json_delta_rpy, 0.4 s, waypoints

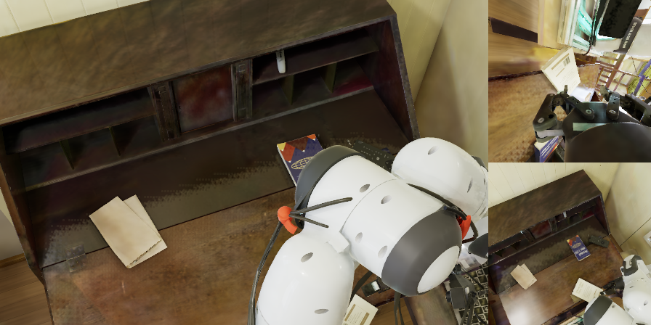R 167 -289 89, 8 80 -60, -19 60 78, 80. Camera -158 84 1198, 53 -17 -83, -32 -95 -1

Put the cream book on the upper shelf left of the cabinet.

{"arm": {"position": {"x": -41.8, "y": -12.6, "z": -120.4}, "rotation": {"roll": 24.9, "pitch": 4.6, "yaw": -20.0}}}
